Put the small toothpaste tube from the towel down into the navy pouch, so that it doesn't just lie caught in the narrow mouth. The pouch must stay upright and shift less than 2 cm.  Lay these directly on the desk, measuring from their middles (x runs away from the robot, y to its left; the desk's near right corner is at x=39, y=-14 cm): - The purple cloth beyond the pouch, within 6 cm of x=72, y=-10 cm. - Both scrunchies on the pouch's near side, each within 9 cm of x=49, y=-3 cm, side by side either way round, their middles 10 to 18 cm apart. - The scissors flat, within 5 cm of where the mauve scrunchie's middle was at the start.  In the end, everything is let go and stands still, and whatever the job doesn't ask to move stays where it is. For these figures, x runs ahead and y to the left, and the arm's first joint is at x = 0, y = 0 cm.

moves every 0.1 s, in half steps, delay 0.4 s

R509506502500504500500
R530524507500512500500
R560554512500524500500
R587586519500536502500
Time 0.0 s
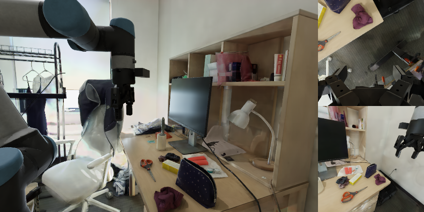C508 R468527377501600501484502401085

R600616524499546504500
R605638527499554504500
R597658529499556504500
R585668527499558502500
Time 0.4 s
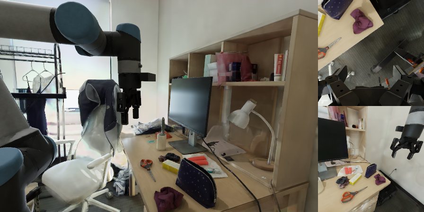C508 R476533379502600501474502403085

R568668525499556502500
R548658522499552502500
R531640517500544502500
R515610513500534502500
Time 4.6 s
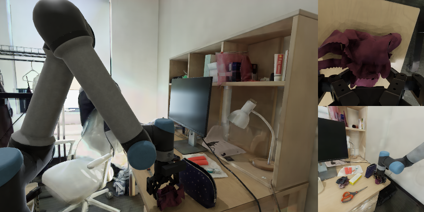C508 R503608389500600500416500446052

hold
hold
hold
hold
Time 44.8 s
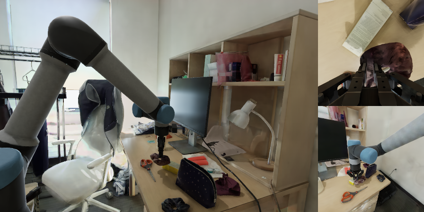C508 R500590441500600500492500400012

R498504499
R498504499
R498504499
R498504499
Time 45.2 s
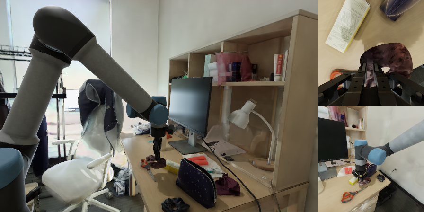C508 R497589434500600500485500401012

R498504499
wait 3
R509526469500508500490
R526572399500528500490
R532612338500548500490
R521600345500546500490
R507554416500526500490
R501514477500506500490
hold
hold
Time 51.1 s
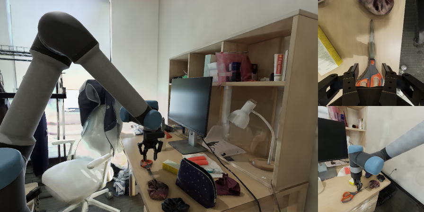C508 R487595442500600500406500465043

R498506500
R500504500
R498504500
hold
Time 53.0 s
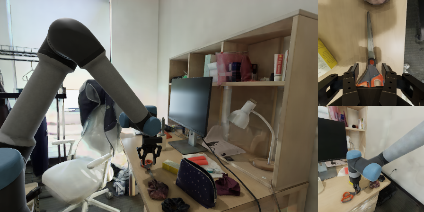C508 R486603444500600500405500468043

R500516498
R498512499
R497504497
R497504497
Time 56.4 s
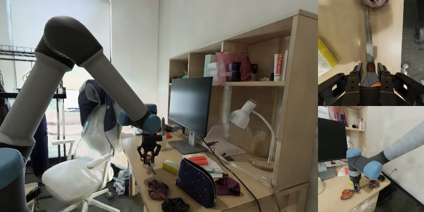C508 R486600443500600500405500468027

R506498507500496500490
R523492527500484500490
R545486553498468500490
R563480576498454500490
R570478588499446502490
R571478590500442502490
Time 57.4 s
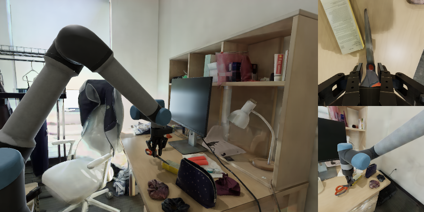C508 R498594457500600500419500442027

R501508504
R498508499
R498508499
R498508499
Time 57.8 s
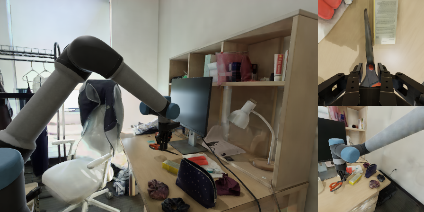C508 R506591468501600501435501424027

R498508499
R498506499
R498506499
R498504499
hold
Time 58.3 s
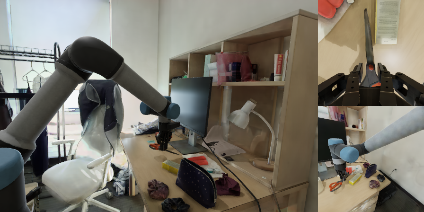C508 R506591469501600500436501423027

hold
hold
R506520507500490500490
R515562519500470500490
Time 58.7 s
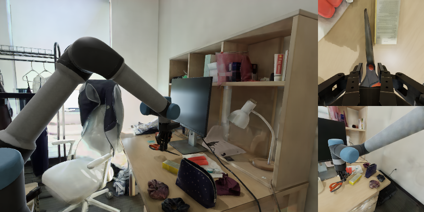C508 R506592469500600500436500423027

R524600531500450500490
R521594528500452500490
R512550518500474500490
R506512507500492500490
R503496503
R502498501
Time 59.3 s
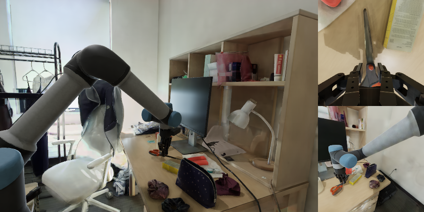C508 R508603472500600500453500412027

R502498501
R502498501
hold
hold
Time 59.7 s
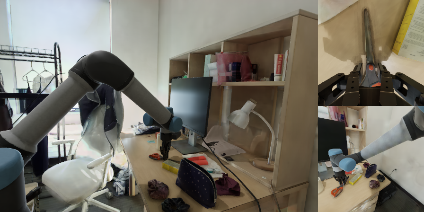C508 R509608473500600499460499408027

R502500501500500500514
R502500501500500500514
R500500500500500500514
R500500500500500500509
R500490500
R500478500
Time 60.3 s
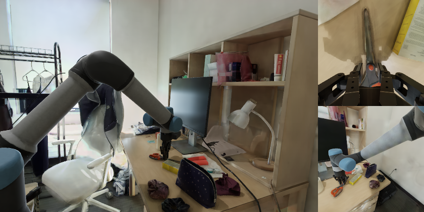C508 R509607473500600500460500408030

R500470500
R500468500
R502466501
R502464501
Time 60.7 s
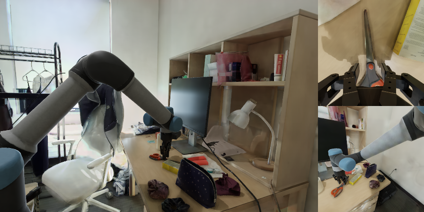C508 R509607473500600500460499408041

R502474501
R500484502
R500492500
R502492500
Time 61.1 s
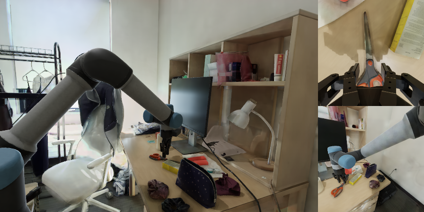C508 R509603473499600499460499408041

R502492500
R500494500
hold
hold
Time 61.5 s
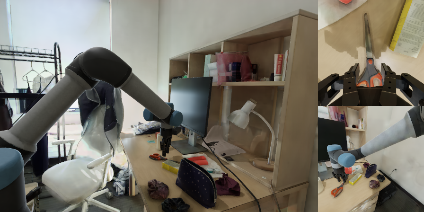C508 R509601473500600499460499409041

hold
hold
R509496496499500496500
R519494492498500492500
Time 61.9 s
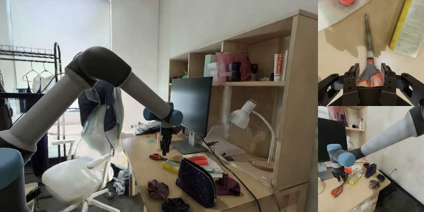C508 R509600473500600500460500408041

R526490490495498489500
R528490487495498489500
R528490487495498489500
R528492487495498489500
R528492487495498489500
R527492485495498489500
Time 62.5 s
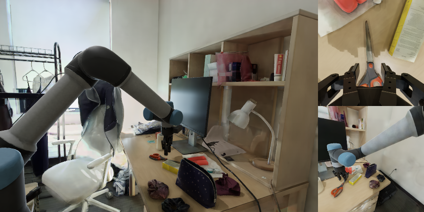C508 R512599472504600498460500408041

R527494483495498489500
R527496483495498489500
R526496481495498489500
R526498481497498488500
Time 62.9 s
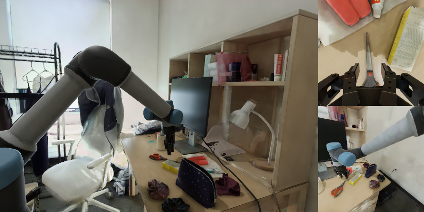C508 R517597470511599495461500408041

R524498478495498489495
R524500480495498489495
R515498486496498493495
R516500488498498492500
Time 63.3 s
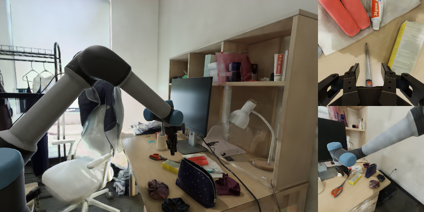C508 R522596467518598493462500407041

R515502486498498492500
R517502486496498493500
R515500486496500493500
R514500489497500495500
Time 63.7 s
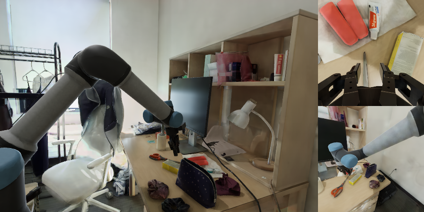C508 R525596464524597491464500407036

R513502487499500494500
R512502489499498496500
R512502489497498495494
R510502491497498495494
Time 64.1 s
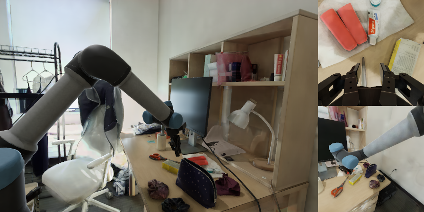C508 R528595462529595489464500407036

R510502491497500497494
R506506492499500496500
R509504494
R507506494
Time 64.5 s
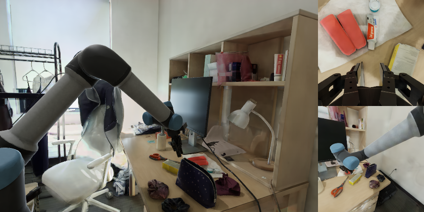C508 R530595460531594489465500406036

R505504497
R505506495498500499500
R505506495
R505506495497500497500
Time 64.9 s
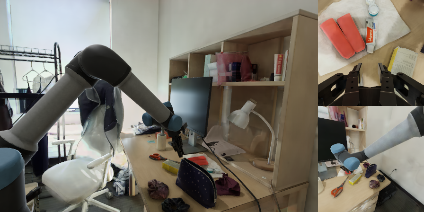C508 R531595459534593488465501406030

R503508495
R505508495
R505508495498498499500
R503508495
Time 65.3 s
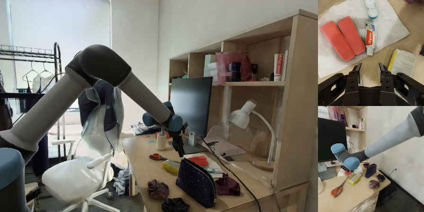C508 R532594458535593487465500406030

R503510495
R503510495
R505510495500500498500
R505510495
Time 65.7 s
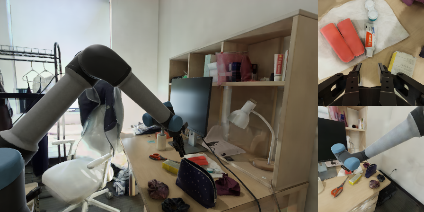C508 R533594457537592487466500406030

R501510498
R500510498
R500510498
R500510498
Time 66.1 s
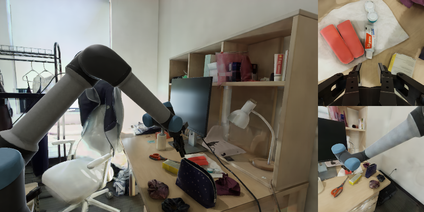C508 R534594457538592487466500406030

R500506498
hold
hold
hold
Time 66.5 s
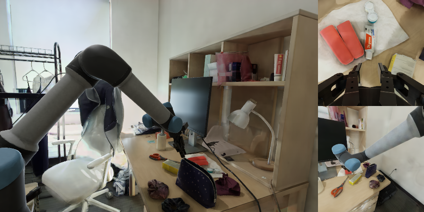C508 R534595457538591487466501406030

R504512499
R508522498
R512528497
R514526497
R514526497
R514526497
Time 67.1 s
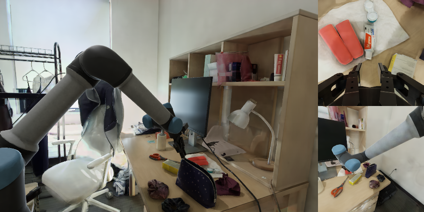C508 R534596456538591486466500406030

R510514500
R510514500
R510514500
R510516500
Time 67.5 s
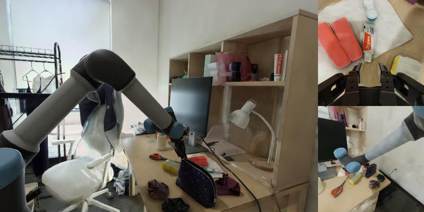C508 R536602455538591486466500406030

R508512500
R508510500
R508508500
R506506501
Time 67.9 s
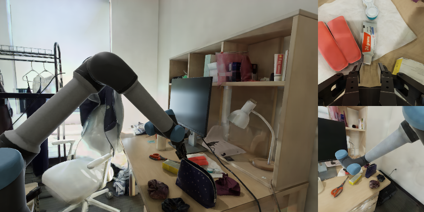C508 R537605455538591486466500406030

R505502503
R503500503
R502498501500502500470
R502498501500502500470
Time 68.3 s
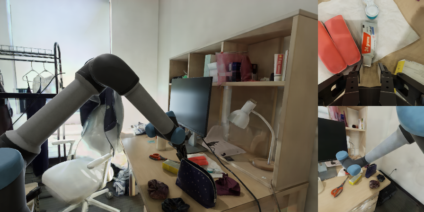C508 R538607454538591486466500406030

R502498501500502500470
R500498502500500500483
R500498502500500500482
R500498502500500500482
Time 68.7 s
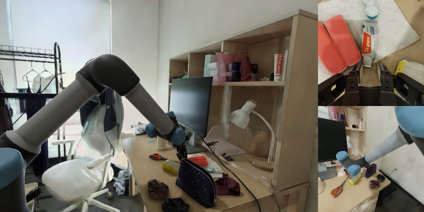C508 R539608455538591486466500406023

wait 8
R500490500
R500480500
R500470500
R502468500
R502466500
R502464501
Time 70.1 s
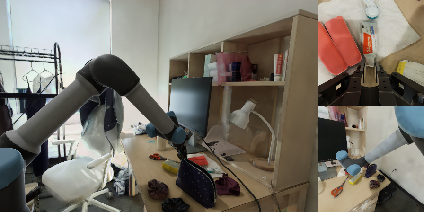C508 R539607455538592486465500406017

R502472501
R502482501
R502492500
R502492500
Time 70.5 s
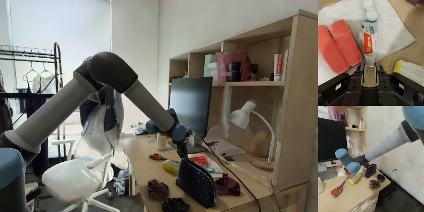C508 R539603455537592485465499406017

R502494500
hold
hold
hold
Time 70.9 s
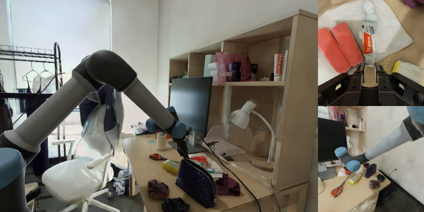C508 R539600455538592486465500406017

hold
R501498498502502500490
R504494493506508499490
R510484483514516497490
R514476474524526496490
R521466466532536497490
R523460460538544495490
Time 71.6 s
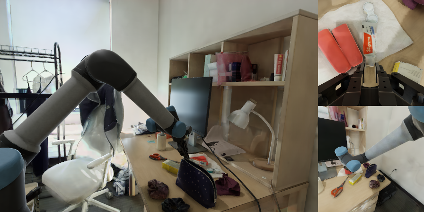C508 R539600455538592486465501406017

R526452455542550496490
R525444447548554495490
R526436443552556496490
R523432439555558497490
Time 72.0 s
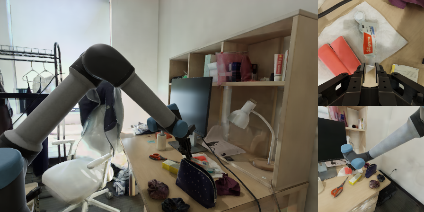C508 R542595450538592494449515415017

R522428437557560499490
R517424434560562500490
R513420433562560500490
R507418433562556502490
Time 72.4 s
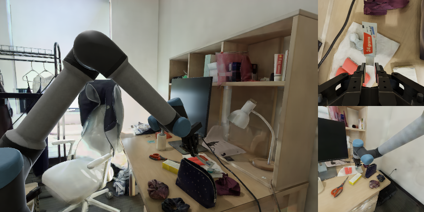C508 R547584440541591508426538445017

R501420434560554502490
R497422437558550503490
R492426440554546504490
R489430445552540504490
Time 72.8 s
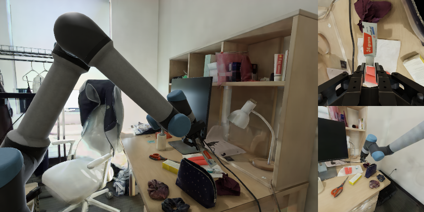C508 R550570429548584525414551493017

R484436450548536505490
R484442457544530504490
R483452463536524504490
R487462470530518503490
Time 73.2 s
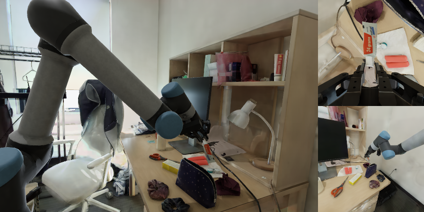C508 R549556417556574537418544537017

R489474478521514503490
R493484487515508503490
R497494495506504501490
hold
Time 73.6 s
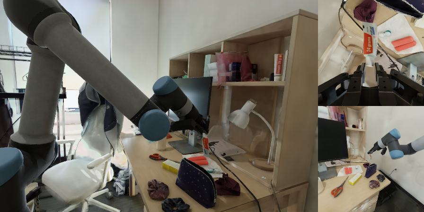C508 R546545410562564545426529561017

hold
R499504502
R499504502
R499504502
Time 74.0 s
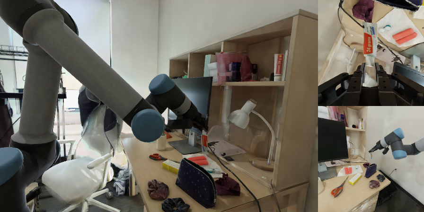C508 R545542407564561547429523567017

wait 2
R497508495504502501490
R490520482517510502490
R476534467530518505490
R465540457540522505490
R460536460538520505490
R468524470528514504490
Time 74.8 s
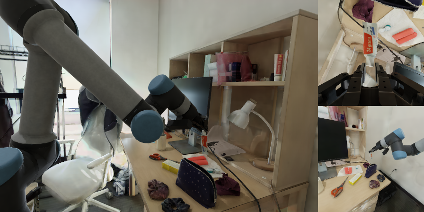C508 R545543407564560547430522568017

R485510487513506503490
R497504495
hold
hold
